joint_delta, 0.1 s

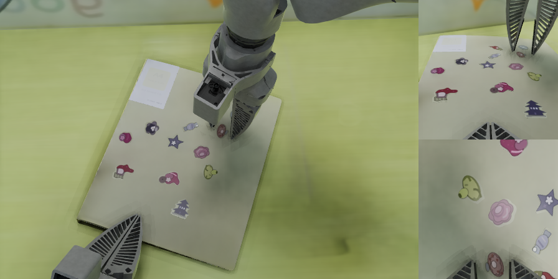R joints 28 -19 -121 -84 14 -4 57, 525 -1 35, 5 9 -99, 57 81 11, 29. L joints 128 12 -5 -137 -3 12 -19, 362 146 28, 83 -37 -42, -41 -91 -1, 0. Camera 34 55 817, 51 -3 -86, -6 -100 0

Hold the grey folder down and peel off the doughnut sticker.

R493506499512498506498501
